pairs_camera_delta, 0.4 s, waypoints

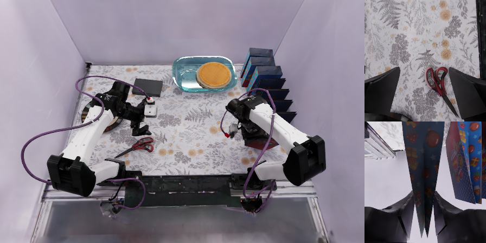R 363 52 861, 53 39 75, 5 -90 44, 29. L -132 7 855, 76 27 59, -3 92 -38, 88. Camera 942, 1 -49 -87

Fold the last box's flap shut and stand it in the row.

R: position x=+35 y=-13 z=+5 rotation rx=-1.5 ry=+16.6 rz=-10.6 grip=-29 | L: position x=+0 y=+0 z=+0 grip=-1
